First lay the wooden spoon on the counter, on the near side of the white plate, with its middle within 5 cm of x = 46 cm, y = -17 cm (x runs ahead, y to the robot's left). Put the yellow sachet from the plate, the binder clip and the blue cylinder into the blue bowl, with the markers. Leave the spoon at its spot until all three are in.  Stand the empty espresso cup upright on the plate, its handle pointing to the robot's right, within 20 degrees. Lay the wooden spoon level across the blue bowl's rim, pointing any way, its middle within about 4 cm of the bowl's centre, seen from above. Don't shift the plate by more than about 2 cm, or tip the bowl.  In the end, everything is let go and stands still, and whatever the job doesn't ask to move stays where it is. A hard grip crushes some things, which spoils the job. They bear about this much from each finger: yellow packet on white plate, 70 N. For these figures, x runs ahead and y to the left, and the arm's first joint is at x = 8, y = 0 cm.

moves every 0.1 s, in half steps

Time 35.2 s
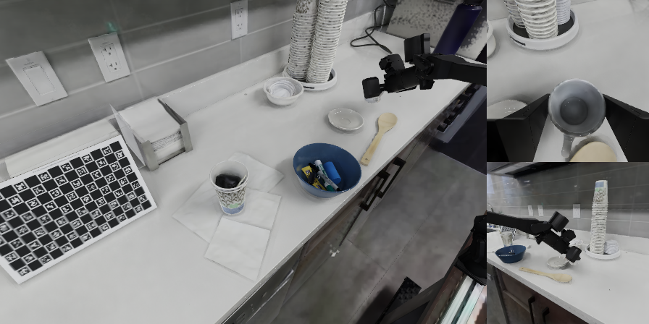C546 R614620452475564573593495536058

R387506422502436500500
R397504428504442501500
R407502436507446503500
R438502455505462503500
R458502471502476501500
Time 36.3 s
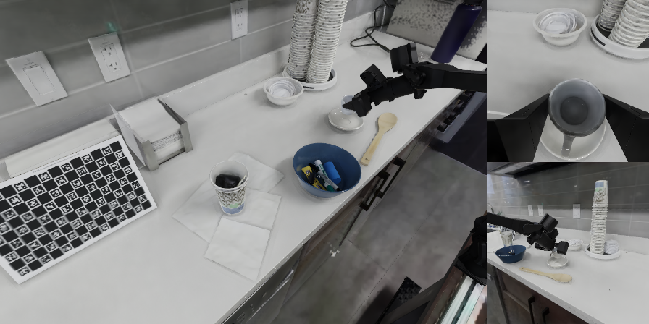C546 R589621437443560556567495574058

R500538502
R500544502
R500538502
R500518500500500502529
R498506500500500500529
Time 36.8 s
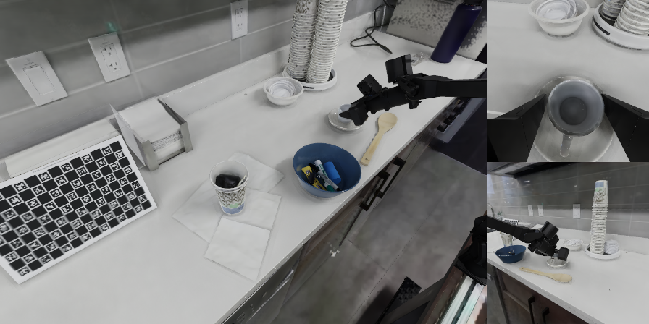C546 R589628437443560556567495574078

R500500500500500500519
hold
hold
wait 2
R500502500494506499500
R500500500489512498500
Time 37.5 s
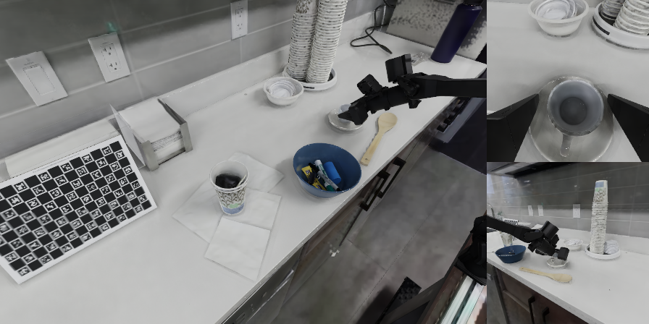C546 R589628437444561556568496573086

R502498501480528494500
R504502501471540492500
R506504501466554487500
R508504498463562484500
R508502498470568478500
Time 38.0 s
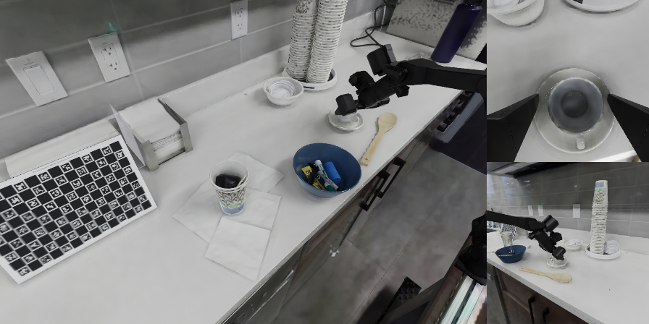C546 R591629436476581554592501539086

R510502498477570475500
R508500500488564476500
R510502500494556477500
R506502501500538484500
R504500499502524489500
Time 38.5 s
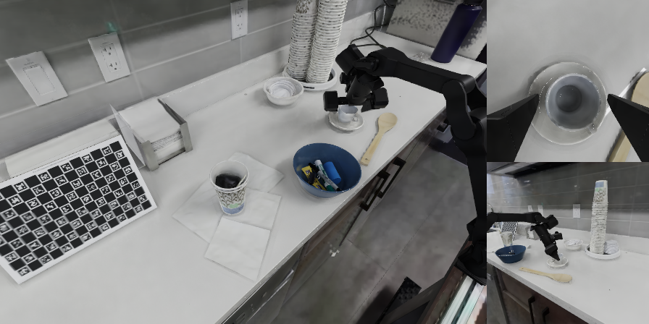C546 R594629434517585550598483495086

R502500501501510496465
R500500502501504498465
R500500502502500500480
R500498500500500500494
R500500500500500500494
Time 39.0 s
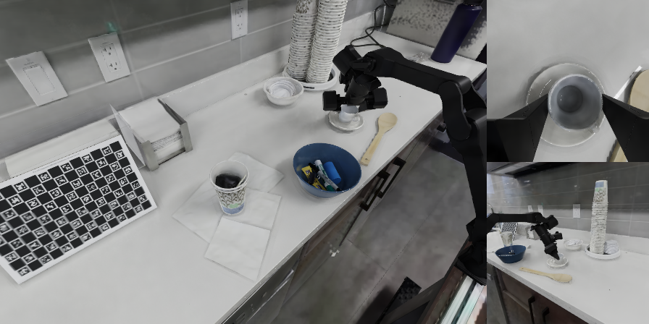C546 R594629435520584550598482492058

R500500500500500500494
R500500500500500500504
hold
hold
R500500500498492500500
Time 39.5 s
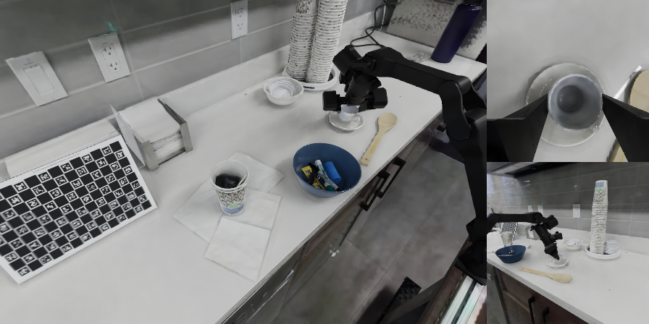C546 R594629435520584550598481492058

R500498500496484501500
R498496500494464499500
R496496499494446499500
R494494499493430497500
R496494499495422497500
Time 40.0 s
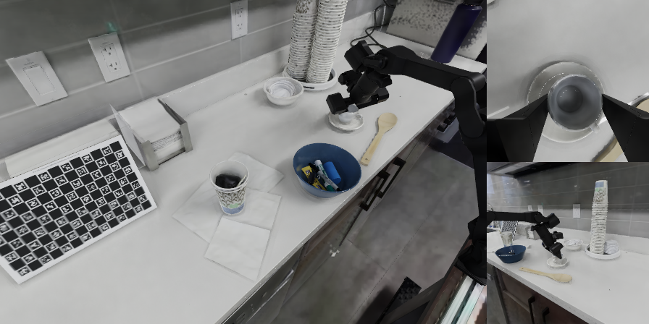C546 R592629436498588548593483534058

R496494499497424497500
R496496499500428498500
R495498497501432498500
R498498499503434497500
R495500497504428501500
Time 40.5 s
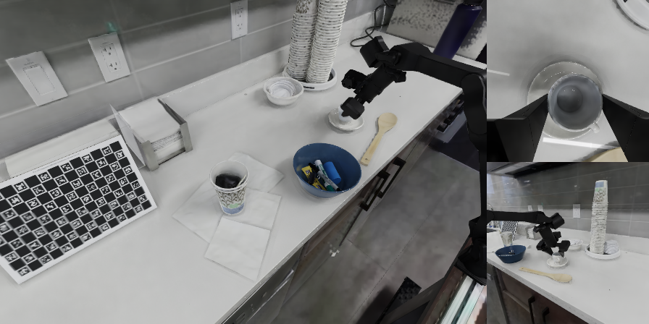C546 R590628436471588538556483581058

R495502497504422501500
R495504497505426503500
R497504497505434505500
R497504497503456505500
R497502497503472505500
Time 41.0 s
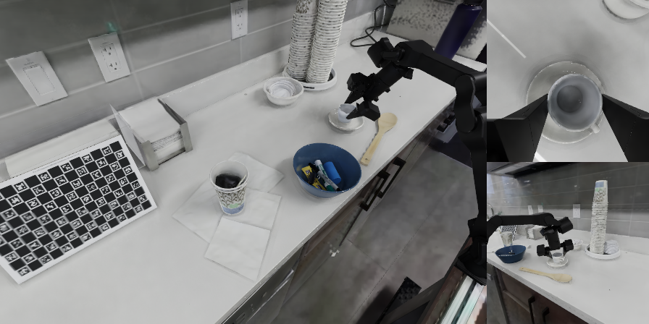C546 R588629436450585519508482598058

R498498500503488503529
R498498500500496502529
R500498500500500500519
hold
hold
